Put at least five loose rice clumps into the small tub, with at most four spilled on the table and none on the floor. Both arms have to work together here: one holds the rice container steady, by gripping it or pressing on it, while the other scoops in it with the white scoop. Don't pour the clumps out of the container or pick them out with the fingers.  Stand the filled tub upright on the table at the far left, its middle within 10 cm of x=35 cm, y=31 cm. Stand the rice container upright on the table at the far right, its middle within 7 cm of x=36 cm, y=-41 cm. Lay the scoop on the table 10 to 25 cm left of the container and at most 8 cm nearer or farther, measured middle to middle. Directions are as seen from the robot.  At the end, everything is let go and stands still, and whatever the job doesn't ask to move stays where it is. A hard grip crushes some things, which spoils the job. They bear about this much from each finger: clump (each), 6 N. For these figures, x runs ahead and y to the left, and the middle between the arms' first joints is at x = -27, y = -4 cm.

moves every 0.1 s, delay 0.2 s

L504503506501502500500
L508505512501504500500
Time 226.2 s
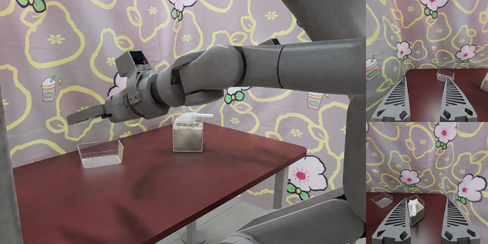C516 R540550544433533567570497571119e641505415 L447554447432536563569503573119e565502334

L515509522502507501500
L519511528502508501500
L518511526502508501500
L518510526502508501500
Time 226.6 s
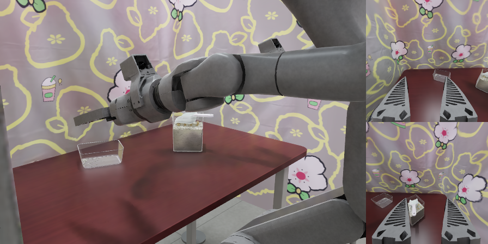C516 R540550544433533567570497571119e641505415 L451556453435535568573501569119e563504334

L520512529503509501500
L520512530503509501500
L520512530503509501500
L520512531503510502500
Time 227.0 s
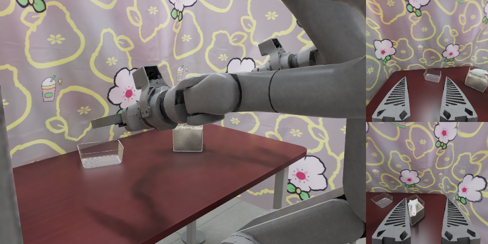C516 R540550544433533567570497571119e641505415 L459561464443532576580500560119e558509334

L520512530502510502500
L520512530502509501500
L520511530503509501500
L519512530503509502500
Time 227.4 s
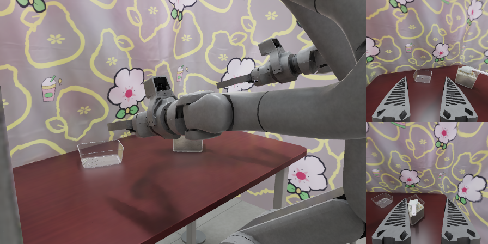C516 R540550544433533567570497571119e641505415 L467566475453528583587499550119e552516335

L520512530503509502500
L520512530503509501500
L520511530502509501500
L519511530502510502500
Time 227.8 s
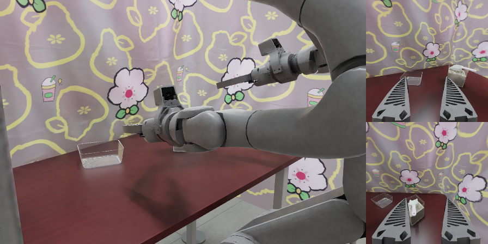C516 R540550544433533567570497571119e641505415 L475571487463524589592498539119e546524338

L519511530503510502500
L519512529503509502500
L519512530503509501500
L520512530503509501500
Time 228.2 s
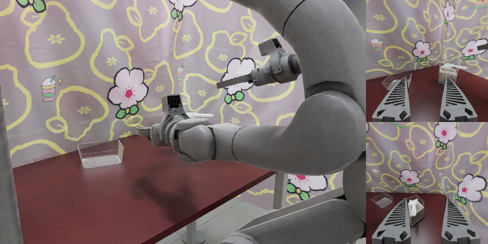C516 R540550544433533567570497571119e641505415 L483576498474521594596498527119e539531343

L519511530503509502500
L519511530503509502500
L518511530503509502500
L518511529503509502500
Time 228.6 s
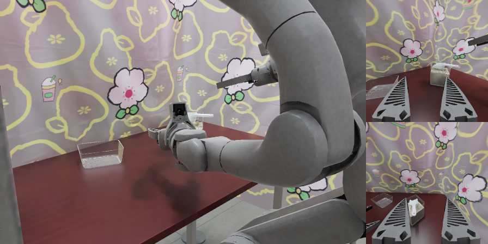C516 R540550544433533567570497571119e641505415 L492581510485517597599498515119e532538350

L510506518501506501500
L508505515501505501500
L511507516502505501500
L512507517502505501500
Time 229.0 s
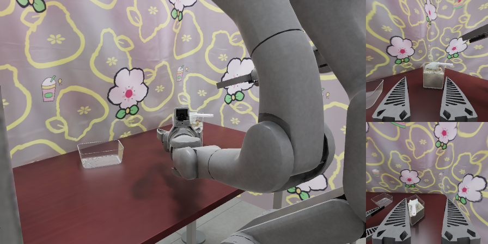C516 R540550544433533567570497571119e641505415 L498585519495514599600499505119e526544358

L509505515501504501500
L508504512501504501500
L506503509501503500500
L505502507
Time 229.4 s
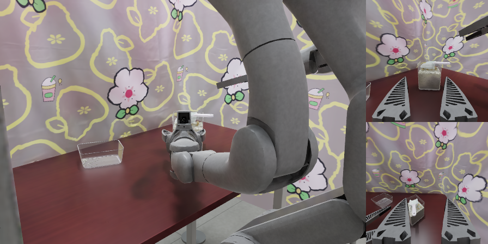C516 R540550544433533567570497571119e641505415 L502588525501512599600500499119e523546363

L505501506501502500500
L504501505
L504502505
L504501505501502500500
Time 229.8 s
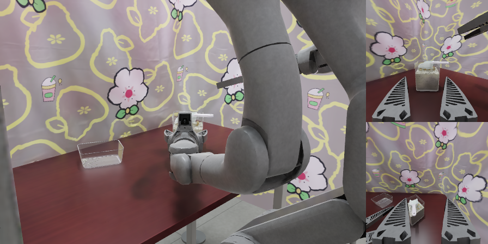C516 R540550544433533567570497571119e641505415 L503589527503511599600500497119e521547365

L504502505
L502501504
L502500502
hold
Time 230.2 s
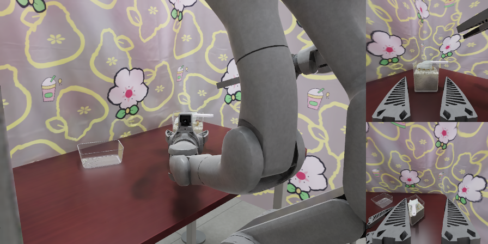C516 R540550544433533567570497571119e641505415 L505590529505511599600500495119e520548367

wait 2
L501503505
L501506510
L500511517
L500514523
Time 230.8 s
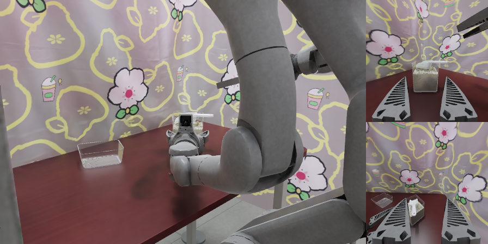C516 R540550544433533567570497571119e641505415 L505590530506510599600500494119e520549369

L499512523
L498507520
L498504517
L499504516
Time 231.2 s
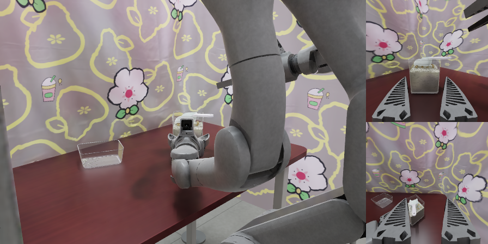C516 R540550544433533567570497571119e641505415 L506595538506511599600499494119e518551377

L499503512
L499502509
L499500505500500501460
L499500502500500501460
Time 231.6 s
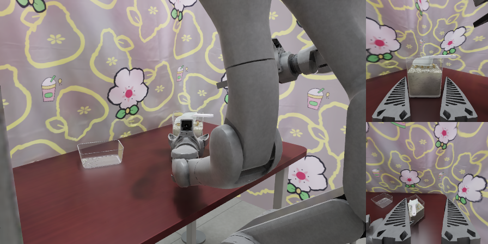C516 R540550544433533567570497571119e641505415 L506597543506510599600499494119e516552382

L500500500500500500460
L500500500500500500460
L500500500500500500460
hold
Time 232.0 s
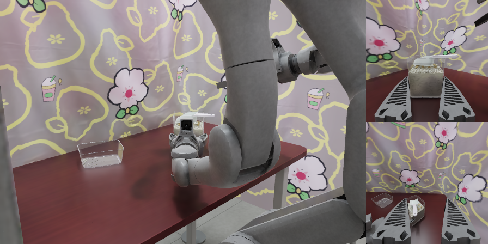C516 R540550544433533567570497571119e641505415 L506597544505510599600500495108e516552383

hold
L501500500500497500490
L503500501500494500490
L506500501500489500490
L508500502500486500490
L510500502500485499490
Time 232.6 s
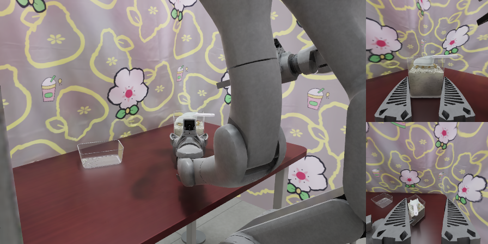C516 R540550544433533567570497571119e641505415 L506597544499510599600500501108e520552384

L510500502500485499490
L510500502500485499490
L509500502500485499490
L509500503500485499490
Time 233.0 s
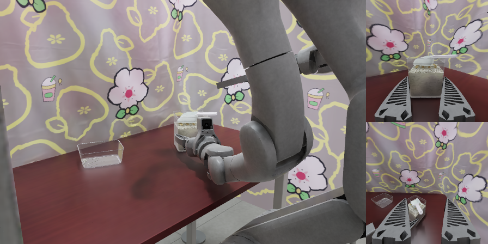C516 R540550544433533567570497571119e641505415 L509597545479510597598501521108e531551386

L509500503500486499490e505499522
L507500503500491499490e495501516
L501500502500493501490
L498500501500491500490
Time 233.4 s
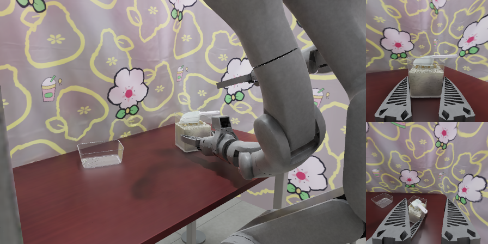C516 R540550544433533567570497571119e641505415 L513597546461511591592500539108e537550393

L502500503500491500490
L503500503500494500490e493500520
L503500503500494500490e489500521
L500500502500493501490
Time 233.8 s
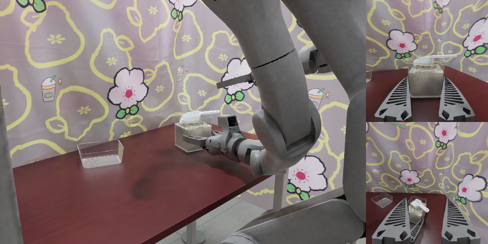C516 R540550544433533567570497571119e641505415 L514597547451511587587500549108e537549400

L498500502500495500514
L498500501500498500514
L499500500500500500513
hold
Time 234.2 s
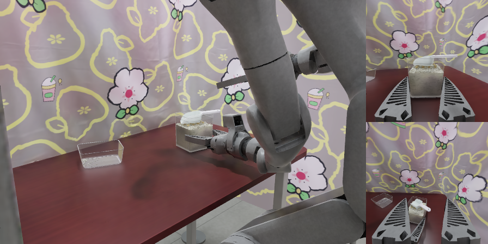C516 R540550544433533567570497571119e641505415 L515597547445511583584500555112e535549407

hold
hold
hold
hold
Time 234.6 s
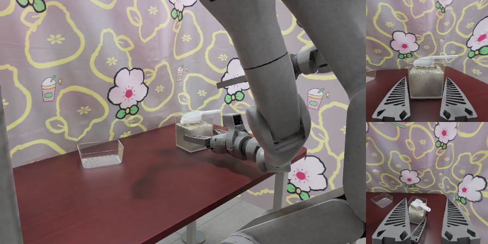C516 R540550544433533567570497571119e641505415 L515597547445510583584500555119e535549407

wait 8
R500501500502500498500 L501500497
R499502500504500496500 L503500494
R498505500507500492490 L505501490500504500500
R498507500511501488490 L507501488500508500500e489507470
R498508499512501486487 L502504487500514500500e479508459
R498509499512500485493 L497505489500518501500
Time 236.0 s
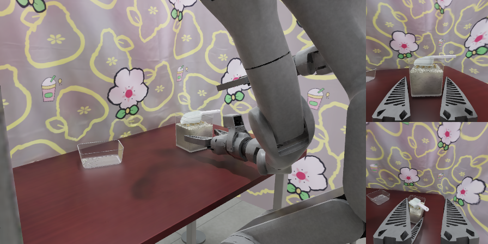C516 R540552544437533570570485570111e642505416 L516597545448511585585499552119e535550402

R497509500512500485488 L492504489500519501500
R497509500513500486492 L493502491500520501500
R497509501513501486487 L491501493499520502500
R497509500513501485492 L490499495498520502500
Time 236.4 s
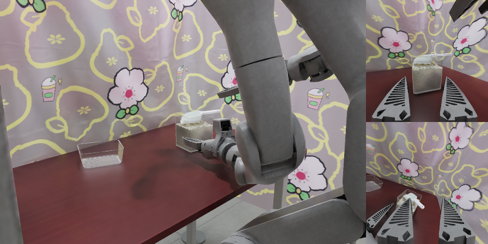C516 R539555544444533576565460565094e645507419 L515598542471510595595498530119e524552387

R498508501513501485488 L488497495497520501500
R498508502513501485492 L488496495497520501500
R498508502513501486487 L487496496496520502500
R498507502513501486492 L486495497494519503500
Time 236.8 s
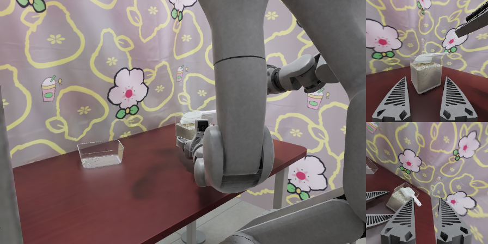C516 R539558544451529582554436555076e645511422 L512598540498513599600499502119e509550378

R498509501513501485490 L485493498493518504500
R498511501513501485495 L485492498493518504500
R498514502513501486494 L483492498493518504500
R498515502513501486500 L481491499492518504500
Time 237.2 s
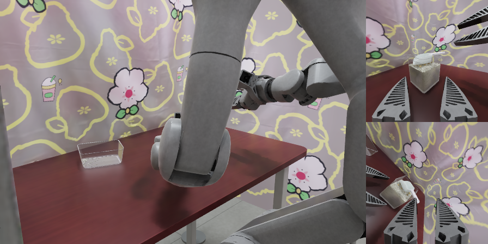C516 R538562544458523588539418541061e642517424 L509596538525522594597500475119e492546378

R497516501514501485494 L480490502492518505500
R497517501514501485500 L479490504493518506500
R497517501513501486495 L480491506494517506500
R497514501511501488500 L480491508494514506500
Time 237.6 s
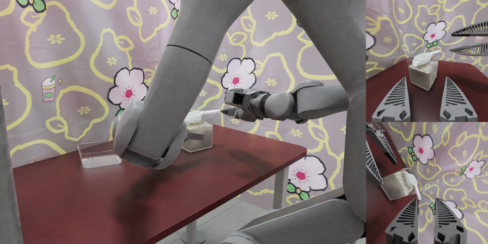C516 R538568544463515592521405524053e636524426 L504594536547534582587500450119e475539385

R497509500508501492500 L484491508496510505500
R497506500507500493500 L487492507497508504500
R498505500507500493500 L490496505497508504500
R498504500506500494500e489505499 L490496505498507504500
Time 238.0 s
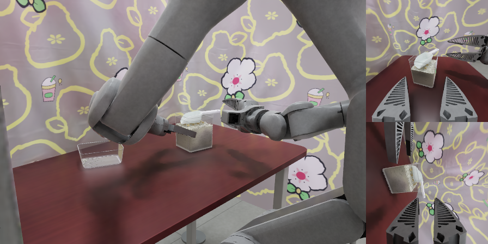C516 R537574545465508593506401511049e630529427 L499591538559542569576500435119e465532397

R498503501505500495500 L491496505499506503500
R498503501504500496500 L493496504498506503500
R498502501505500496500 L494497504498506503500
R500502501505501496500 L493496504498505503500
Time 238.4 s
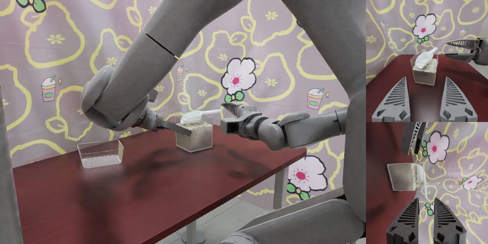C516 R536577544466505594498400505049e627530427 L496590538564547561570500428119e461527405

R500501501504501497500 L495497503499504502500
R500498501503500498500 L497498503e493489508
R500497502 L499500502e494492503
R500497501 L494499503
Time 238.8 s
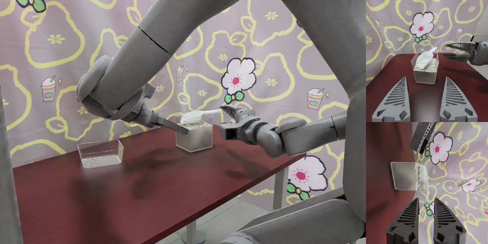C516 R536579544466502594494400501049e624532427 L495589539566550556565499424119e458523411

R500497501 L496500502
R500496501 L498500502
R500497501
hold
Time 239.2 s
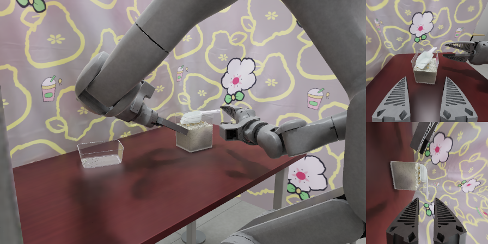C516 R536579544466502594493400500049e624532428 L494589539566550556564500424119e457522412

hold
hold
R496499507500501500493 L504504503
R492500514500501499493 L508508506
R490500520500501499493 L514514510
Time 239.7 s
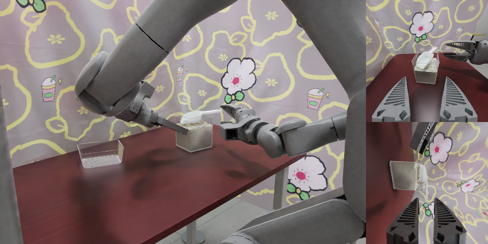C516 R536578545466501594493400499048e624533428 L494590540566550556565500424119e457522412

R490500522 L517518514
R491500520 L517515514
R491500517 L515510513
R492501513 L512507511e502497512
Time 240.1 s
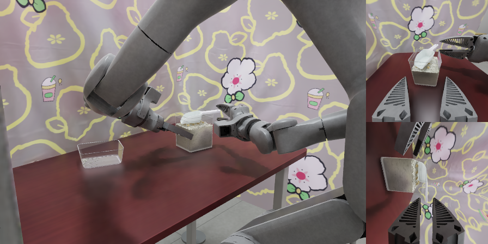C516 R533578553468502595492400499039e621536432 L499595544566550556565500424119e460523417

R493501510 L511507510e502496511
R495502504 L506502509
R497502500 L506501507
R498503499499500500462 L504501503500500500460
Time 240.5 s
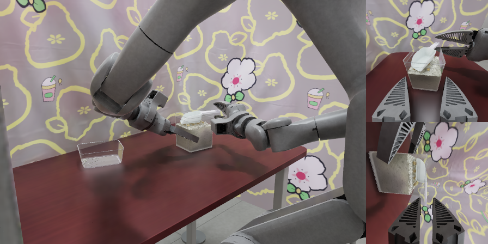C516 R531577558468501595492400498039e619539435 L504599548566550556565500424119e462523422

R498503499499500500462 L501501501500500500460
R498502499499500500481 L501501499500500500460
R498502498500499500495 L501500499500500500460
R498501498500499500495 L501500499500500500460
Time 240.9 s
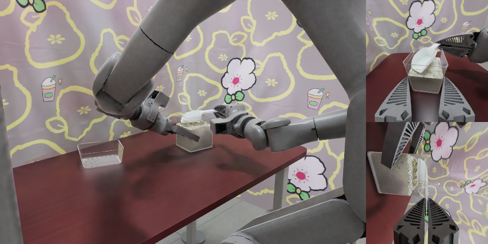C516 R531578558468501595492400499006e618539435 L505599549566550556565500424107e462523423

R498501499499500500495
R498502499
R498499499
R498499499
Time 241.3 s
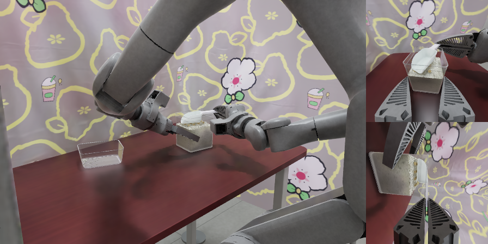C516 R531578558468502595492400499006e619539435 L505599549566550556565500424107e462523423

hold
R499493500501499498495
R498486501501498495495
R499479503502495492495
R500476506502492490495
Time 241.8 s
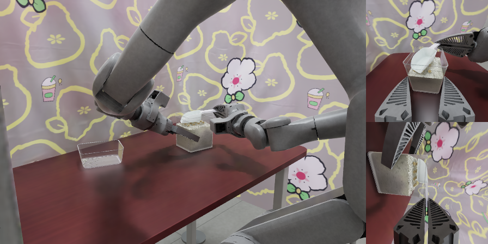C516 R531577558468502595490401499006e620539435 L505599549566550556565500424107e462523423

R500478509503489487495
R501480511504487486495
R500481509505486485495
R498482507505486484495 Le497495502
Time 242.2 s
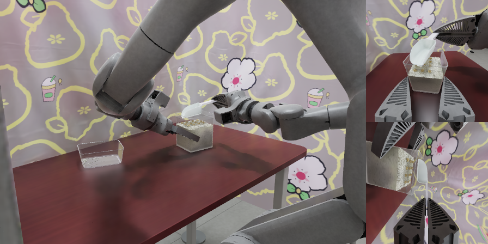C516 R530568561457505590476403494005e632537441 L505599549566550556565500424107e462523423

R497483505506488484495 Le496495502
R496483503508489484495 L497500501
R496484502508491483495 L495500501
R496485502508491483495 L496500501
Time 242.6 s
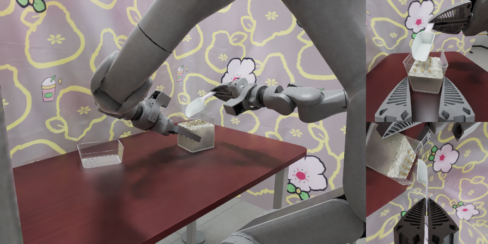C516 R529560565443509582458411481005e647532453 L506599549566550556564500423107e462522423

R494486499509493483495 L497500501
R492488496510494483495 L497500501
R491488496510495483495 L497500501
R491488497510496483495 L498500501
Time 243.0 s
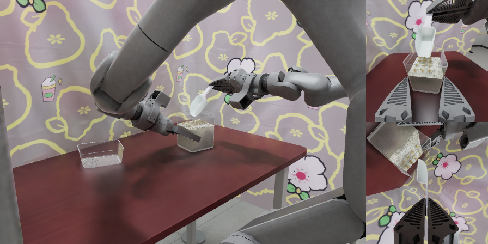C516 R527555565438514577441427465005e655527463 L506599549566550556564500424107e461522423

R490490495511497483495
R489490495512498483495
R487492494511499484495
R487492493511499485495
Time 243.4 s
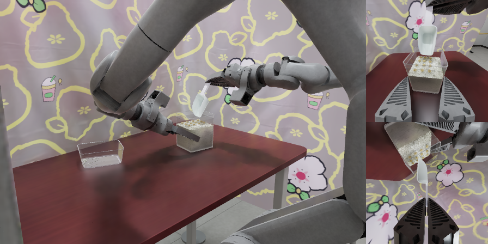C516 R523551563438518576428449453006e656526471 L505599549566550556565500424107e461522423

R491493497507500491495
R493495498506500493495
R493496498506500492495
R493496497506500492495
